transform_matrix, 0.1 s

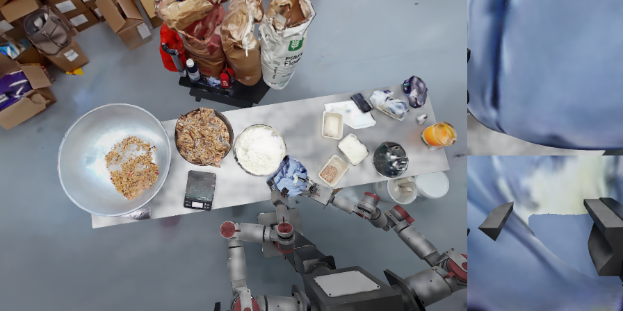R 464 66 249, 53 64 -56, 79 -62 3, 34. L 473 160 253, 52 -16 -84, -70 -64 -31, 65. Camera 503 392 1463, 12 -2 -99, -15 -99 0
right matrix: 0.327 0.786 0.525 0.464 0.449 -0.618 0.645 0.066 0.831 0.025 -0.555 0.249; gripper: 0.034
left matrix: 0.483 -0.701 0.525 0.473 -0.751 -0.640 -0.165 0.160 0.451 -0.314 -0.835 0.253; gripper: 0.065

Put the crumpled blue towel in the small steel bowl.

right matrix: 0.328 0.786 0.524 0.464 0.449 -0.618 0.645 0.066 0.831 0.024 -0.556 0.249; gripper: 0.000
left matrix: 0.484 -0.697 0.528 0.474 -0.746 -0.645 -0.168 0.161 0.457 -0.313 -0.832 0.253; gripper: 0.025
